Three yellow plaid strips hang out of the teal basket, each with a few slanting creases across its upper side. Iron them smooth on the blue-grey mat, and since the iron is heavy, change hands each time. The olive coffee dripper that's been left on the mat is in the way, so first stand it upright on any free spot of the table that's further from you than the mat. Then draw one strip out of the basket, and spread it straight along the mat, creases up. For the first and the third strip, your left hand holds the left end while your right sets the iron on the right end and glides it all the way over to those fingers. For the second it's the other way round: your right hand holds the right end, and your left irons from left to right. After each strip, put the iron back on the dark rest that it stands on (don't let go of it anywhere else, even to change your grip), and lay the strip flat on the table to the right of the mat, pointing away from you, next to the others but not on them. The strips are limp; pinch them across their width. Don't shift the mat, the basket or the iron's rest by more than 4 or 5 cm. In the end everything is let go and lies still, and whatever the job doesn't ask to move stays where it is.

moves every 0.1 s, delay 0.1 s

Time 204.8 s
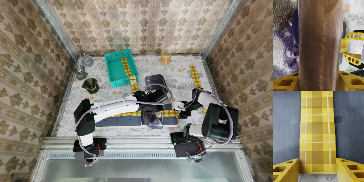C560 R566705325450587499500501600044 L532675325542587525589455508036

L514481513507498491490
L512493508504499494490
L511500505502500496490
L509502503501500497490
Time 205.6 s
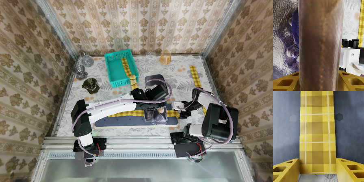C560 R566705325451587499499500600044 L535668329549581532585447507036

L502507499
L500508499
L500508499
L499508500
L498508503
L498508506
L496508513
L494508521499499502490
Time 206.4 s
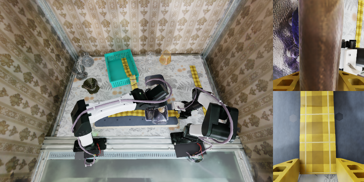C560 R566705325451587499499501600044 L535668330549581532584447507036

L493507532499498502490
L494505539
L499501542499500500490
L503496542499501499490
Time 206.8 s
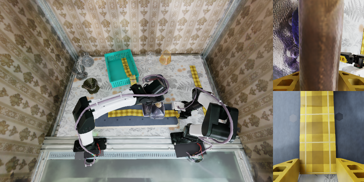C560 R566705325451587499499501600044 L531673342544583535585450513036

L506492533499502498490
L508493530498503498490
L508497529496504499490
L508500526495504500490
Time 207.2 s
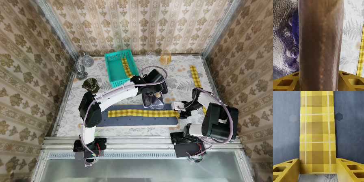C560 R566705325451587499499501600044 L533671357544581539584448515036

L510505526495504501490
L509507527495503501490
L508506520495504501490
L510509520495504501490
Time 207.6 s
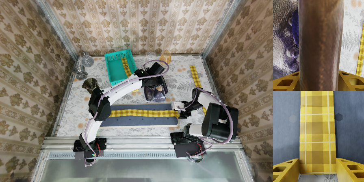C560 R566705325450587499499501600044 L536675370543581539584448517036

L511510519495504501490
L509506510495504500490
L509509507496504499490
L507510503495504500490
